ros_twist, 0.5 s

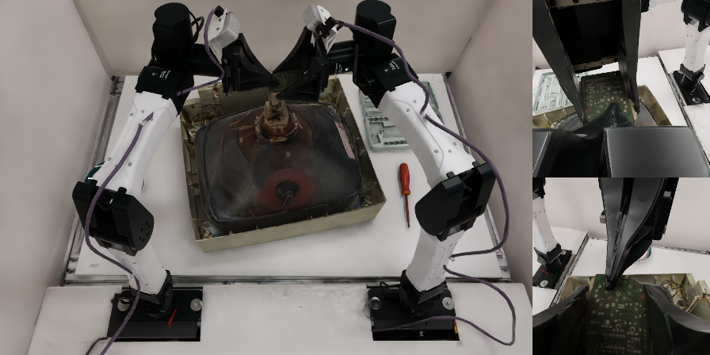R 343 17 416, -17 98 -5, 98 17 3, 51. L 338 32 428, -12 -99 -1, -99 12 -3, 0. Camera -172 37 964, 48 1 -87, 0 -100 -1

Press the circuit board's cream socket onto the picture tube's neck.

right_twist: {linear: {x: 0.000, y: 0.000, z: -0.008}, angular: {x: -0.02, y: 0.01, z: -0.01}}
right_gripper: {position: 0.010}
left_twist: {linear: {x: 0.000, y: 0.001, z: -0.009}, angular: {x: 0.00, y: 0.02, z: -0.01}}
left_gripper: {position: 0.000}
